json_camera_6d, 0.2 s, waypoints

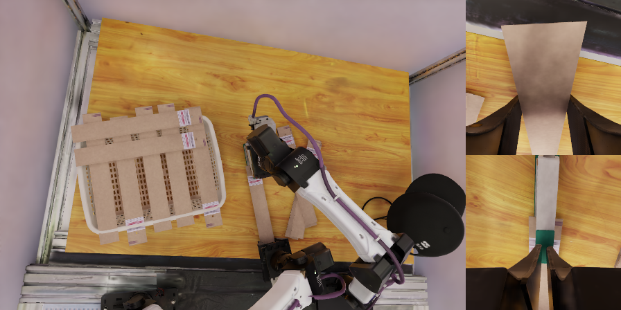R 72 35 788, -24 -11 96, 95 -21 22, 4. L 106 274 815, -17 21 96, -97 16 -21, 42. Camera 827, 19 -13 -97
{"right": {"position": [0.072, 0.035, 0.788], "rotation": [-0.178, -0.971, -0.160, 0.953, -0.210, 0.217], "gripper": 0.004}, "left": {"position": [0.106, 0.274, 0.815], "rotation": [0.193, 0.966, -0.175, -0.966, 0.155, -0.208], "gripper": 0.042}}

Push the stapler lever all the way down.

{"right": {"position": [0.072, 0.036, 0.786], "rotation": [-0.177, -0.971, -0.162, 0.953, -0.210, 0.219], "gripper": 0.004}, "left": {"position": [0.103, 0.273, 0.823], "rotation": [0.190, 0.968, -0.167, -0.962, 0.149, -0.230], "gripper": 0.000}}
